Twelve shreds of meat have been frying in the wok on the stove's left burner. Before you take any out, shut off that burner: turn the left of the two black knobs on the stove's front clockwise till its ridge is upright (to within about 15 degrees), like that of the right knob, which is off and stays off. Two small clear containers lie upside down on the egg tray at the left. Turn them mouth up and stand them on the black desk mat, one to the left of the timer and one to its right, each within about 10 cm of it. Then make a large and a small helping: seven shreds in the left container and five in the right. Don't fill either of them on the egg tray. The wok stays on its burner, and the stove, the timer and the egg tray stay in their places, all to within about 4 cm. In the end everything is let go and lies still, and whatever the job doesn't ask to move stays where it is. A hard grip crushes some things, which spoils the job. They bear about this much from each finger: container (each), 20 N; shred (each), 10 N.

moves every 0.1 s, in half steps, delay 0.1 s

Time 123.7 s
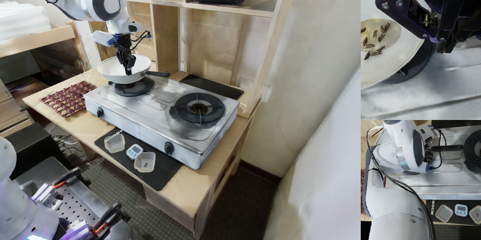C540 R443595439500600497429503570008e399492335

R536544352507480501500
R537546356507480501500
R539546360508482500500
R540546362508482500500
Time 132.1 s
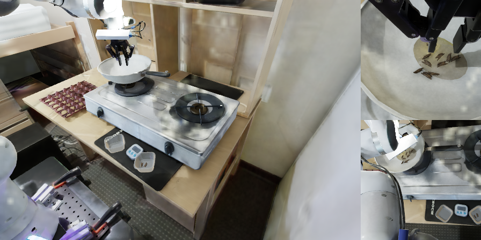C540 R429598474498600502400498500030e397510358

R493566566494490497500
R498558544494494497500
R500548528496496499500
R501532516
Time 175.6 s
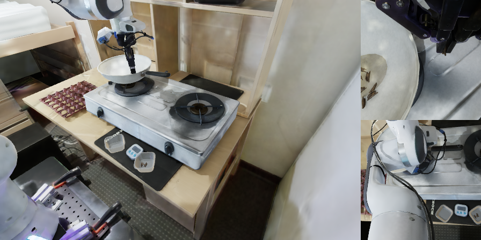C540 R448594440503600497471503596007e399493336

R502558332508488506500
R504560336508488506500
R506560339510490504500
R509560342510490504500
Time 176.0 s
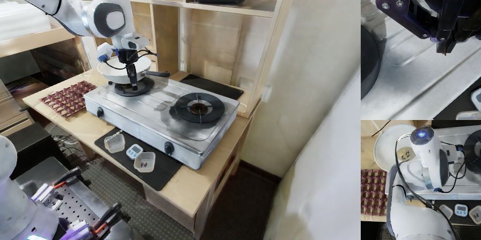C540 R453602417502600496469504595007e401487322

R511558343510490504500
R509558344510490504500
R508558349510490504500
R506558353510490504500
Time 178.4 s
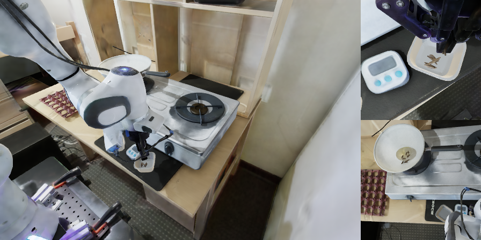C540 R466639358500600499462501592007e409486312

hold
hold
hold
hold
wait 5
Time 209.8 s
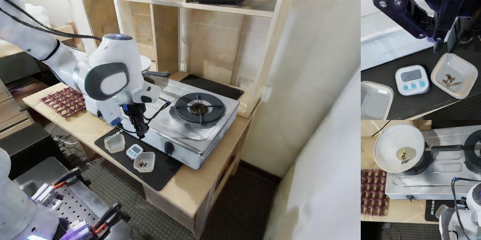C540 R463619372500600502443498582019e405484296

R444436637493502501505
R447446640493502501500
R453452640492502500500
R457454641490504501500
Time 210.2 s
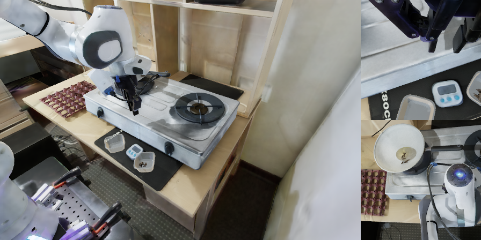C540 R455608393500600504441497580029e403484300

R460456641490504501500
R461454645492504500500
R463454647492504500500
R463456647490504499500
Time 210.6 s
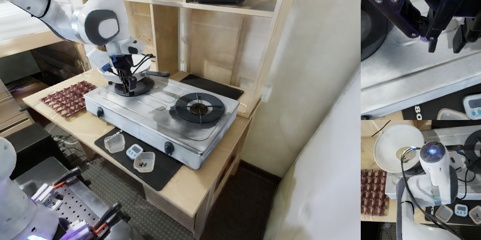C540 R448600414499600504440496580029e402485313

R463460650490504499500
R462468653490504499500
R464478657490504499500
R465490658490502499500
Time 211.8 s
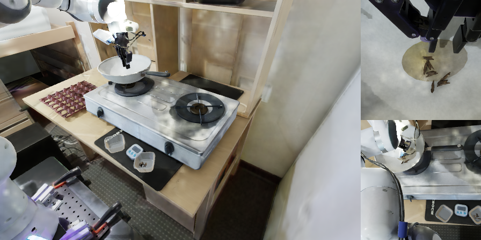C540 R430604477498600502435497576029e397514362

R506552528494506497500
R504534516497508497500
R501522510497508497500
R501508507500508497500
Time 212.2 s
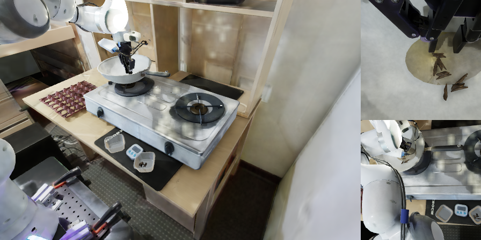C540 R431614480498600500434499575029e399522367

R500500508500508497500
R500494508501506499500
R501494507503506497500
R501494507503506497500
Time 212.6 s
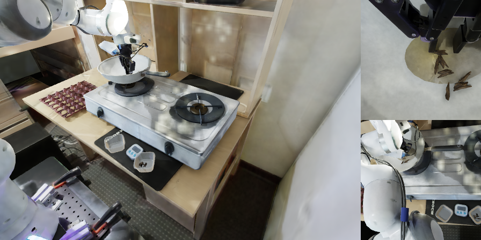C540 R431617481498600499435499576029e399523368

R503496506500506497500
R500496503500506497500
R500496503500506497500
R501494504500506497500
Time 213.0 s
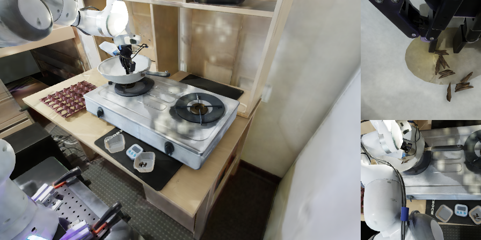C540 R431618481498600499435499576029e399524368

R501492504501506499500
R501490504501506499500
R500490506503506497500
R500490506501506496500
R500490503500506497500
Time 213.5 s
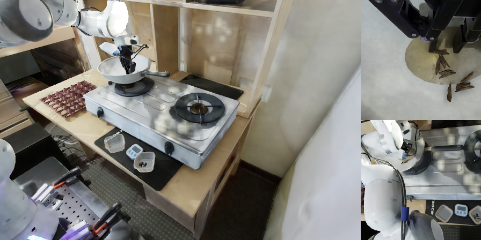C540 R431618481498600500435499576029e399524368

R499490501500506497500
R500490500
R500492500
R500494497
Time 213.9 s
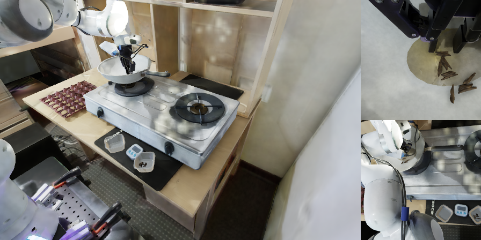C540 R431617482498600500437499577029e399524368

R500496497
R501498496
R503498494
R506498494
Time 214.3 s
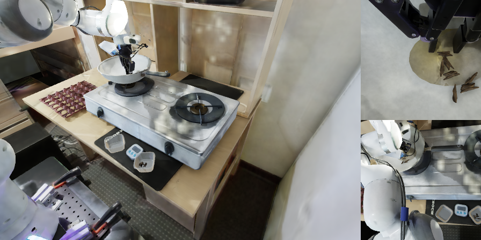C540 R430617482498600501437499578029e399524368

R506498494
R503498494
R501498496
R499498496
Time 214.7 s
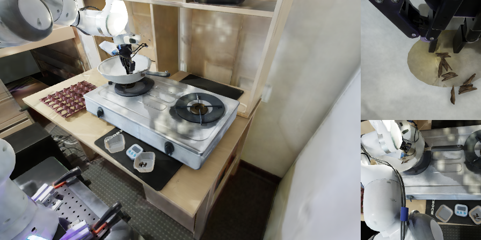C540 R431617482500600500437499578029e399524368

R499498496
R499500496
R499500496
R499500496
R499500496
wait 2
R500500497500500500493
R500500497500500500493
R500500497500500500495
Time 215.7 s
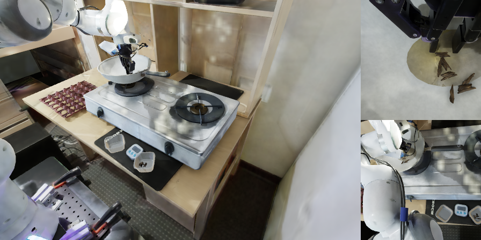C540 R431617482500600500437500578024e399524368

hold
hold
hold
hold
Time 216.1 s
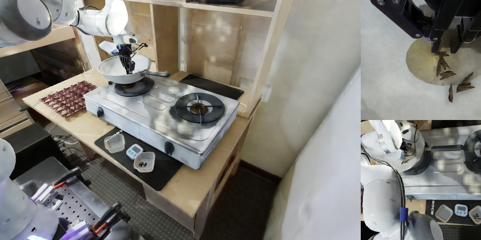C540 R431617481499600500437500578022e399524368

R499500501500500500506
R499500501500500500506
R500500503500500500506
hold
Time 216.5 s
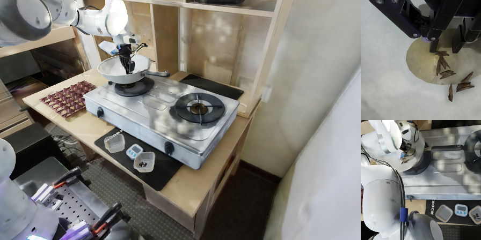C540 R431617481499600500437500578027e399523368

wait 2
R501506501
R501512501
R501512501
R501518501
R503522503500502500500
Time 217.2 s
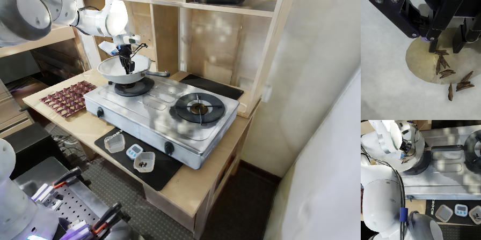C540 R431617481499600499437500578028e399523368

R501520504
R501518507503502500495
R501516510503502500495
R501514510
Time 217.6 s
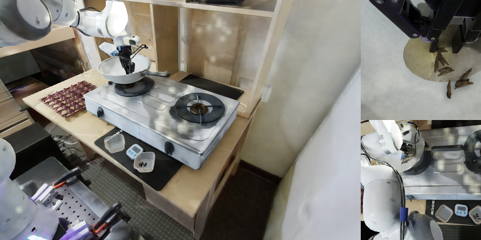C540 R431618480499600498437501578025e399523368

R501512513
R501512513
R501510513
R501510510
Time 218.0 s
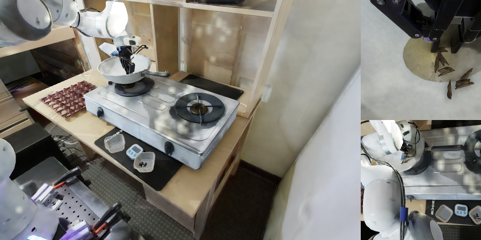C540 R431619480499600499438501578023e399524368

R499506507
R497504506
R499500504
R497496503
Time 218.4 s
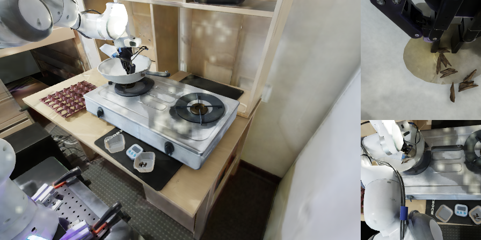C540 R431620481500600500438500578023e399524369

R497496503
R497496503
R497496503
R497498503
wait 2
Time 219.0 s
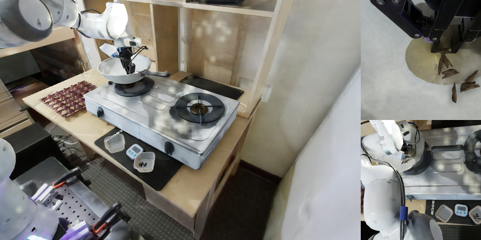C540 R431620481500600500438500578023e399524369

hold
R500502497500498500494
R500502497500498500494
hold
hold
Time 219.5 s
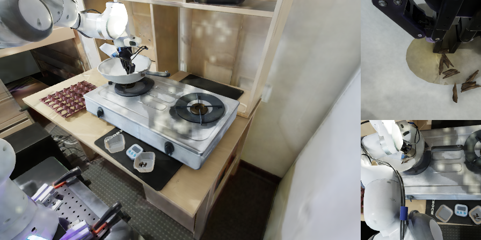C540 R431620482499600500438499578017e399524369

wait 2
R500500497500500500506
R501500499500500500506
hold
R500500497
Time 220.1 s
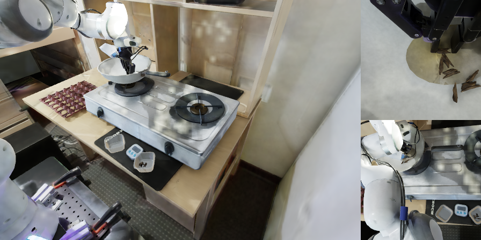C540 R431620481499600500438499578024e399524369

R501500499500500500506
R501500499500498500506
hold
hold
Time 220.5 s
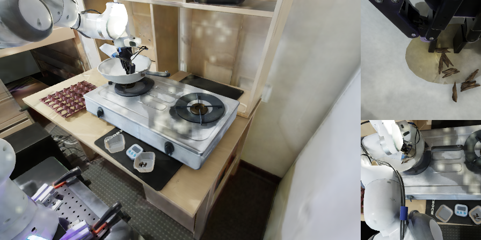C540 R431620481499600500438500578030e399524369

R500498500500500500492
R500498500500500500492
R500498500500500500494
hold
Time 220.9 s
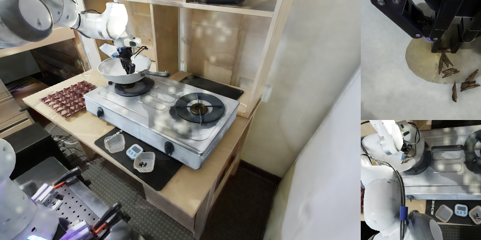C540 R431620481499600500438500578021e399524369

hold
hold
R500498500500500500495
R500498500500500500495
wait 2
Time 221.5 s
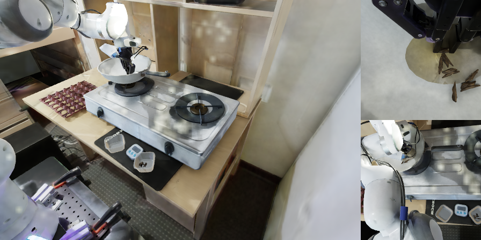C540 R431620481499600500438500578017e399524369

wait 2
R500476500
R500454500
R501424499
R501400496
R501394490
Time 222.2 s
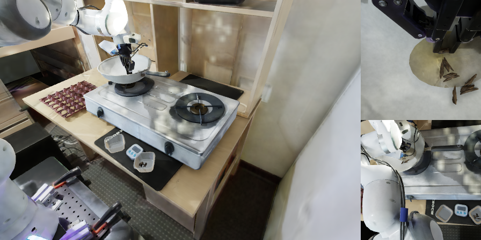C540 R430614483499600502438498578017e399523368

R504396487
R507416487494500497500
R509434489493500496500
R509458489493502496500
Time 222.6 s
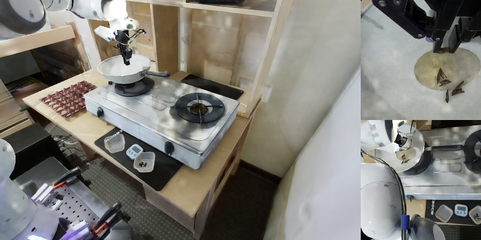C540 R430599483498600503437496578017e399519365

R509474492493502496500
R509488492493502496500
R509494492493502496500
R509498492494502494500
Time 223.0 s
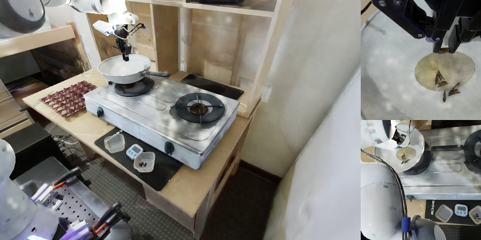C540 R430595482497600503437496577017e400518365

R509500492494502494500
R509500492494502494500
R507500493494502494500
R506500494496502496500
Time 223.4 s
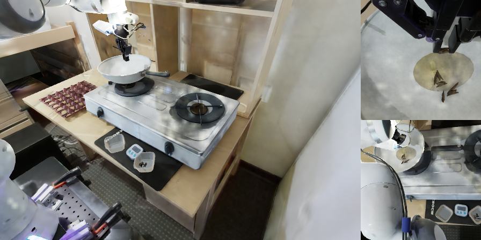C540 R430595482498600502437497577017e400518365

R504500499
hold
hold
R500504503
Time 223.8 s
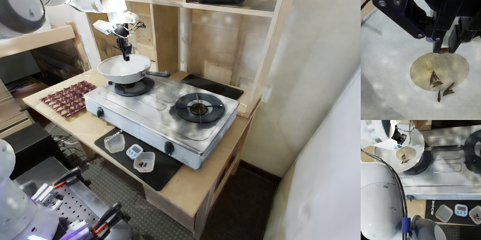C540 R431594481499600500437499578017e400518365

R497504503
hold
hold
hold
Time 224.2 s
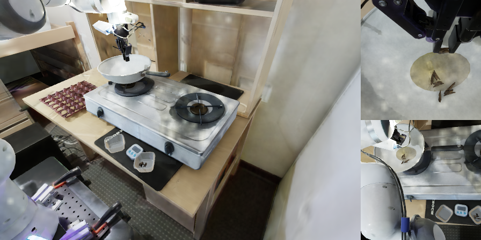C540 R431595481500600500437500578017e399519365

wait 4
R499496470
R496492442500502500500
R492488398500504500500
R487480361501506501500
R481480333503506503500
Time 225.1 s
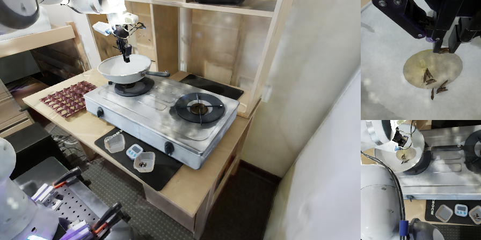C540 R432595478501600499438502579017e398516363

R475484316503506506500
R473498308503506506500
R471514306504506507500
R470534310506506506500
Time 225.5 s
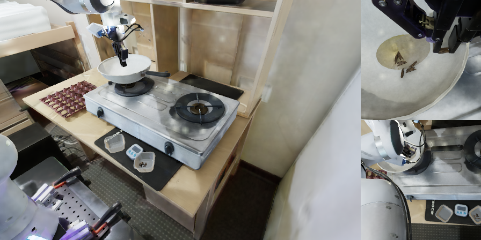C540 R433592456502600497442503581017e396499346

R470550316507504504500
R470566324506504503500
R470574333506502503500
R471580340507502504500
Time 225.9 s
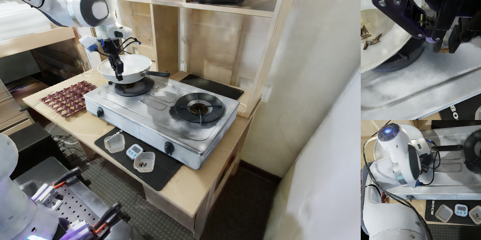C540 R433599432501600497445503583017e397489328

R474580349508502503500
R475582353508504503500
R477582354508504503500
R478582364508504503500
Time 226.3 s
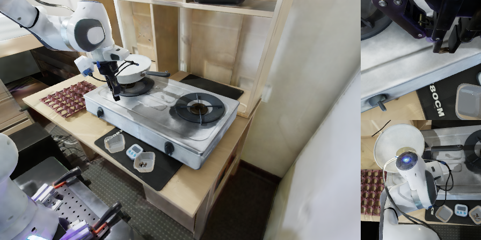C540 R432612412501600496446504584017e399485317

R481584373508502503500
R482580391510502501500
R482578405510502501500
R485572422507502501500
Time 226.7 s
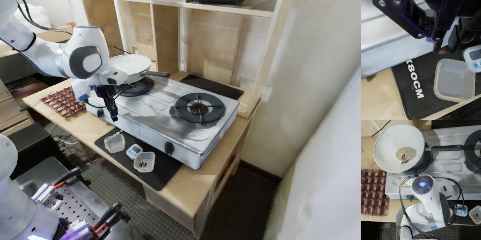C540 R431625395500600497448503586017e401484312

R486566435507502501500
R490556448506500500500
R493552459
R494540469
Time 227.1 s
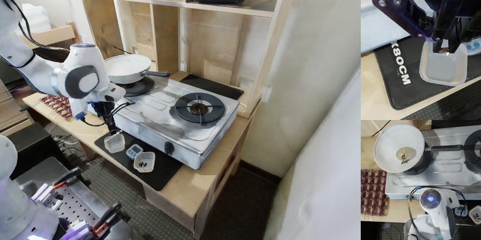C540 R430634386500600498450502587017e401485313

R497532477
R497520483
R497512489506498503500
R497508492506498503500
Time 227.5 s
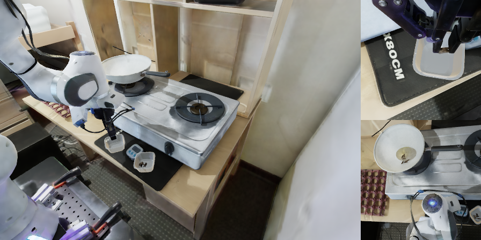C540 R430638384501600497450503587017e401485316

R496506493506498503500
R494506491506498503500
R494506491506498503500
R496504490
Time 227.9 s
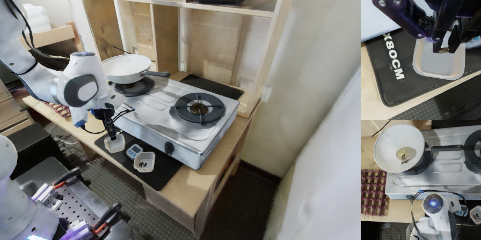C540 R430639384500600498450501587017e401485316

R497502494
hold
R496496501
R496496501
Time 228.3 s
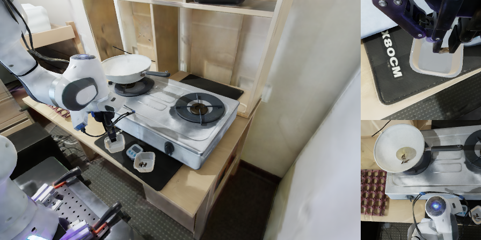C540 R430640382500600500450500586017e401485316

R496496501
R496496501
R499496501
R499496501
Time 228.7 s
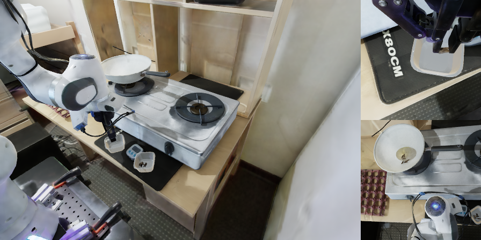C540 R430640383500600500449500586017e401485316

hold
hold
hold
hold
R500514500
